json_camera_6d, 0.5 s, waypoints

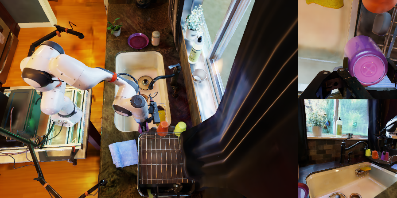R -35 164 1194, 5 45 89, 19 87 -45, 60. Camera 1284, 2 -46 -89
{"arm": {"position": [-0.035, 0.164, 1.194], "rotation": [0.980, -0.194, 0.039, 0.190, 0.870, -0.454], "gripper": 0.060}}

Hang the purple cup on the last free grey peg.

{"arm": {"position": [-0.033, 0.169, 1.200], "rotation": [0.976, -0.210, 0.054, 0.211, 0.867, -0.451], "gripper": 0.021}}
